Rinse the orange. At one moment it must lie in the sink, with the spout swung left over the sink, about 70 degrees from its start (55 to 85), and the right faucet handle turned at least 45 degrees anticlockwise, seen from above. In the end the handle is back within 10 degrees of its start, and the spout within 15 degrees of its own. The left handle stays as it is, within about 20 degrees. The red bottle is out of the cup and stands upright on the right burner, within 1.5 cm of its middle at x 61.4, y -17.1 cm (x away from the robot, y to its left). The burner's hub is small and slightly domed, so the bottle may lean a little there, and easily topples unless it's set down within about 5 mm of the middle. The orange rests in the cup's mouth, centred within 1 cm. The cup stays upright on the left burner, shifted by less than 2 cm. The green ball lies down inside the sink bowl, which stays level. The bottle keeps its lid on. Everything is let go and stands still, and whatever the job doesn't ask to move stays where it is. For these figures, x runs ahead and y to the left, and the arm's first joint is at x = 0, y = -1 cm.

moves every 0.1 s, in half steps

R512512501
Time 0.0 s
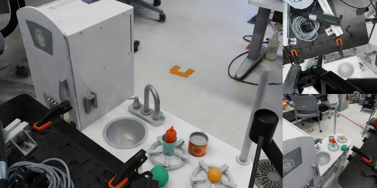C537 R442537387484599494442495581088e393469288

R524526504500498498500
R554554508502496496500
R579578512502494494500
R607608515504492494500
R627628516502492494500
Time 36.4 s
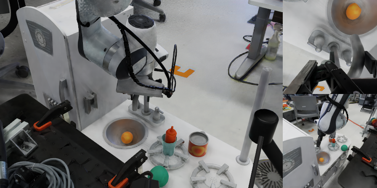C537 R504668469498596529400496507052e474522384

R574508498500438494500
R565508511500444494500
R559510521500452496500
R548512528500464496500
R544514532502474498500
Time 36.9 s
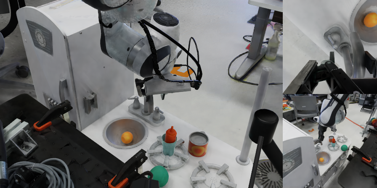C537 R516667469494596527402500479052e481527378

R530514524502482500500
R519514516500488500500
R514504495500492502500
R514492477500492502500
R520472449498494502500
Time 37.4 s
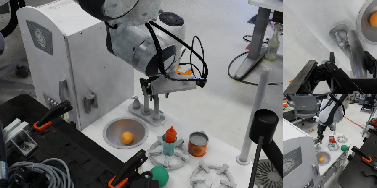C537 R519668471493596528403500476052e482529377

R524454422498496502500
R521448407494508500500
R516446403492518499500
R506456404486534499526
R500466406480550498526
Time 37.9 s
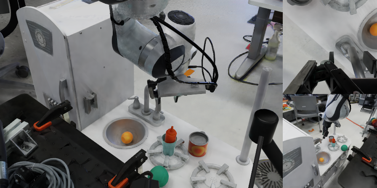C537 R525662458496597525401499487058e484520373

R500472404478562500524
R500474404476570500515
R501474408476570500506
R503474410478566502500
R502490422482556503500
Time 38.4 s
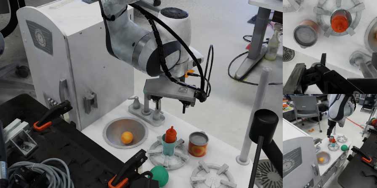C537 R528660444504599513404500528078e477512377

R498506430484546505500
R495540443487532507500
R494568453491520507500
R494584469494510505500
R498594480496506504500
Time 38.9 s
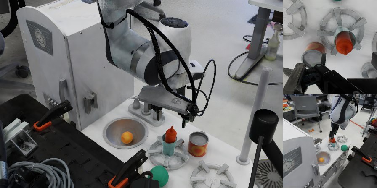C537 R527667434503600506410500543078e476514379

R502584494
R508572505
R509550509
R511530509
R511516509
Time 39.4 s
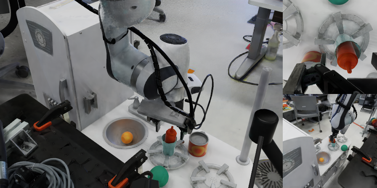C537 R527677434503600505410500543078e477522381

R509510507
R508508505
R506510502
R504510502
R504510500
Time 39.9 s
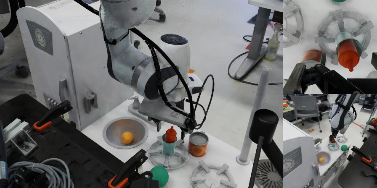C537 R528677434503600506410500544078e477523381

R502506500
hold
hold
hold
hold
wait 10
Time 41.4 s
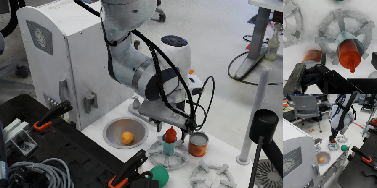C537 R528678435503600506410500544078e477524381

R500498498500500500460
R500498498500500500460
R498498498500500500460
R498498498500500500460
R498498498500500500460
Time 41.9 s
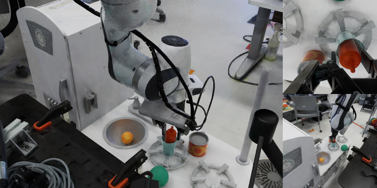C537 R528678434503600506410500545043e477524381

R498498498500500500460
R498498498500500500463
R498498498500500500465
R498498498500500500465
R498498498500500500465
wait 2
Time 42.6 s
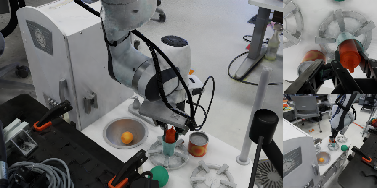C537 R528678434503600506411500545035e477524381

hold
hold
R498490498
R496480496
R498466498
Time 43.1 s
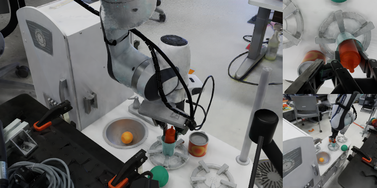C537 R528677434503600506411500545035e477522381

R498454498
R500446500
R500442500
R498440500
R496442498
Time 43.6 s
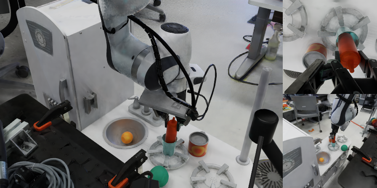C537 R529668435505600507411501545035e476515379

R494440496
R494440496496500504490
R495426494496500504490
R495412494496500504490
R510418477496500504490
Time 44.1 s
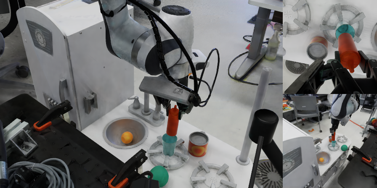C537 R529656436505600508411501545035e474506377

R525428460496500504490
R560460429
R588490403
R614512381498496504490
R629526374498494502490
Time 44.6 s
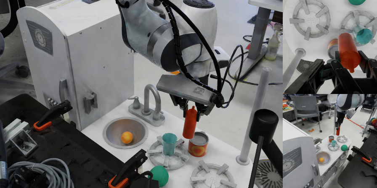C537 R543649421505600508412501547035e478501369

R619550391500494502490
R607576416500494502490
R576608458500492502490
R551634490500492502490
R531626513500492502490
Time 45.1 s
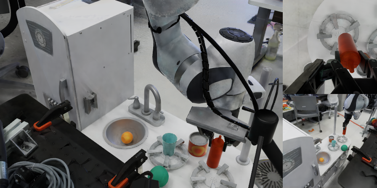C537 R556660404504600507412500547035e488509360

R524610522500492500490
R524574524502492498490
R529544518502492496490
R529524516502494496490
R525516512500494496490
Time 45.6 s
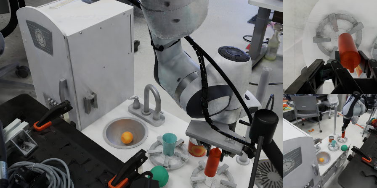C537 R557670406503600508412499547035e491519362

R523516510500494496490
R519518508500494498490
R515518507500494498490
R512514505
R508508503
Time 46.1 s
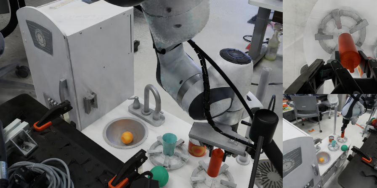C537 R559672407504600508411500545035e491521362

R504502500
hold
R498496498
R496496498
R496496500
R496496500
R496496500
R496496500
R496496498
R496496498
R496506496496500500490
R495516494494500498490
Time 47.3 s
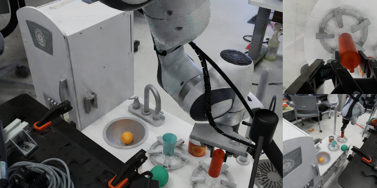C537 R560672407505600508410500544035e492522362

R496524494494500498490
R496532494494502496490
R498536496494502496490
R504536498496502496490
R510530501496504494490
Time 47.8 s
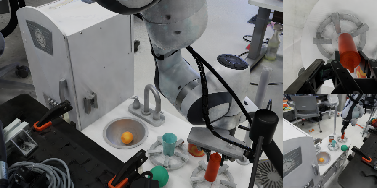C537 R557676406503600506410500543035e492524363

R514522503498504494490
R514516503498504494490
R514514503498504494490
R512514501498504494490
R512514501498504494490
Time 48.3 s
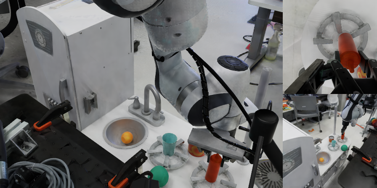C537 R558677406504600506410501543035e492525363

R510514501498504494490
R508512503
R506506504
R504498502
R502494500
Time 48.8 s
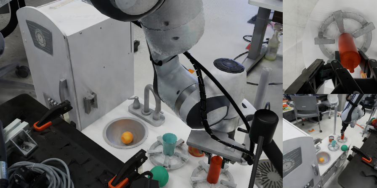C537 R559679406507600506411503545035e491527365

R500496498
R498496498
R498496498
R498496500
R498496500
R498496500
R498496500
R498496500
R498496500500500502525
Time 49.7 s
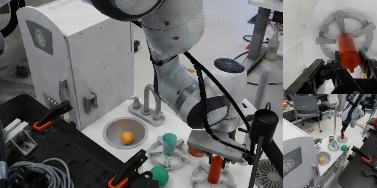C537 R559679406507600505411504545035e491527365

R498496500500500502525
R498496500500500502525
R498496500500500502519
R496498498500500502510
R496498498
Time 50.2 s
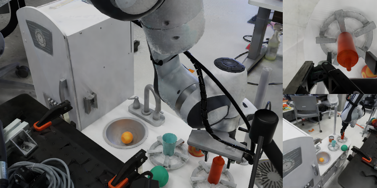C537 R560678406507600506411504545061e491527365

R496500498
R496500498
R494500498
R494500500
R496498500
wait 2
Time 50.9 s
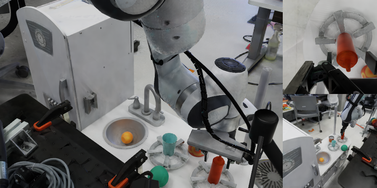C537 R559678406506600505411503545061e491527365

R498482500
R498464500
R498428500
R496398498
R480392504500496500500
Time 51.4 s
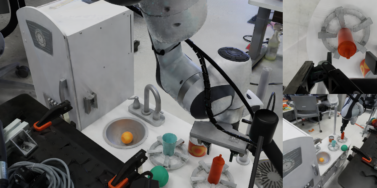C537 R561670407507600506411503545061e490521364

R465396511500492502500
R429432532500484502500
R400464550500476502500
R370492572498466502500
R352508590500460502500
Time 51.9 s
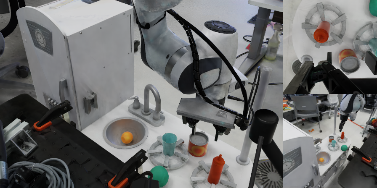C537 R546659416502600507406500535061e485508366

R347514602500456500500
R351518606502456498500
R357524605502460496500
R363530605502462496500
R369538606502464496492
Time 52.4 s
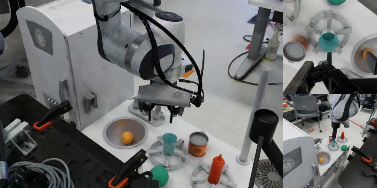C537 R516662437497600506401496510060e476508377

R371548610502468498492
R383572607502472498493
R395594606504474496500
R428626593504482496500
R456652579504488494500
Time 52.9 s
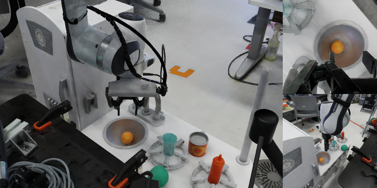C537 R491672453493600504401493492052e467516387

R487664559504494494500
R508668547504498494500
R521644538505500492500
R524616532505502492500
R522578530505500492500
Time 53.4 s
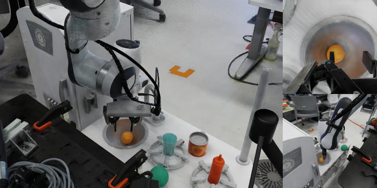C537 R488694457492600504401493491052e466537391

R520550526505500492500
R516530523505500492500
R513522519503498492500
R511520515503498492500
R509522511502498494500
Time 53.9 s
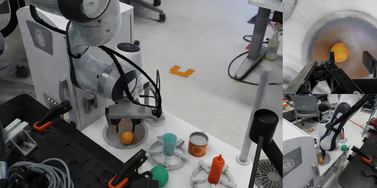C537 R489696459493600506401494490052e466541392

R507522507500500494500
R506518504
R506510504
R504502504
R504498502
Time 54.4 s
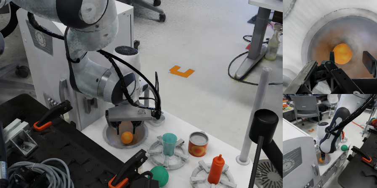C537 R490699460496600506401496490052e464544392

R502496500
R502496498
R500496498
R498496498
R498496498
R498496498
R498496498
R498496498
R497512508500504502500
R497526518500508502500
